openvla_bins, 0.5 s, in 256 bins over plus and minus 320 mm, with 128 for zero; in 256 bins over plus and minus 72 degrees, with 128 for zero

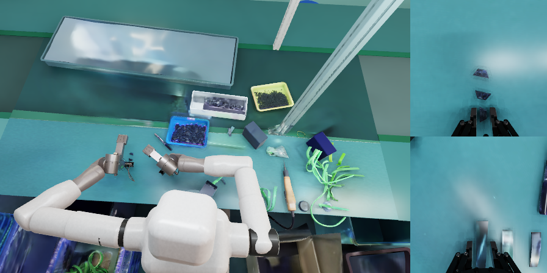R -214 174 1256, -21 20 96, 65 -70 29, 26. L -419 151 1265, 0 12 99, 100 8 -1, 19. Camera 1250, 1 -38 -93

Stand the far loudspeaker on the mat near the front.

129 127 125 128 128 127 99 128 127 127 128 128 128 71
